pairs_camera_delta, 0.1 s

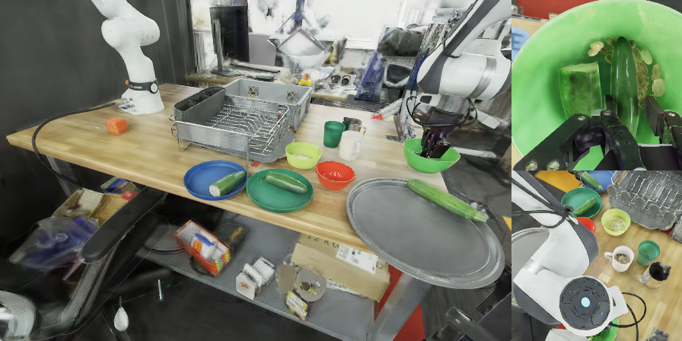R 546 -32 797, -6 86 51, -23 48 -84, 34. Camera 436, 2 -83 -55

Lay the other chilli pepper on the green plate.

position x=+1 y=+5 z=+5 rotation rx=-0.1 ry=-0.1 rz=-0.4 grip=-1
